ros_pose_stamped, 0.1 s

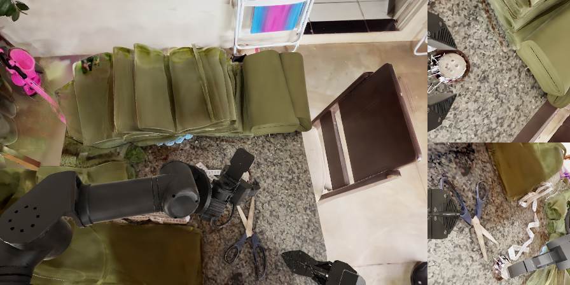R 213 -293 103, 38 64 -67, 86 -51 -1, 0. L 449 -198 74, 40 -32 -86, -62 -78 0, 66. Camera 253 -93 868, 37 -2 -93, -6 -100 0
right_pose: {position: {x: 0.2127, y: -0.2933, z: 0.1026}, orientation: {x: -0.796, y: -0.450, z: -0.352, w: 0.202}}
right_gripper: {position: 0.0000}
left_pose: {position: {x: 0.4493, y: -0.1980, z: 0.0738}, orientation: {x: 0.911, y: -0.317, z: 0.250, w: 0.087}}
left_gripper: {position: 0.0657}

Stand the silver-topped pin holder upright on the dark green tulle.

right_pose: {position: {x: 0.2128, y: -0.2932, z: 0.1026}, orientation: {x: -0.796, y: -0.450, z: -0.352, w: 0.202}}
left_pose: {position: {x: 0.4669, y: -0.2011, z: 0.0719}, orientation: {x: 0.907, y: -0.311, z: 0.269, w: 0.093}}
left_gripper: {position: 0.0660}
